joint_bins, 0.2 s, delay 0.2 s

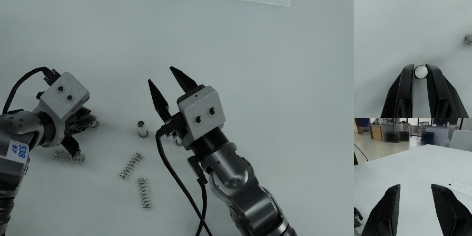R joints -33 -8 31 -11 20 19 -2, 337 69 169, 73 68 -2, 68 -73 0, 33. L joints -21 48 3 -14 -12 63 -44, 301 198 47, 52 -39 -77, -58 -81 2, 12. Camera 104 10 705, 32 5 -95, 17 -99 0

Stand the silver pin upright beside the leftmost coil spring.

128 128 128 128 128 128 128 103 127 128 130 126 128 128 128 0
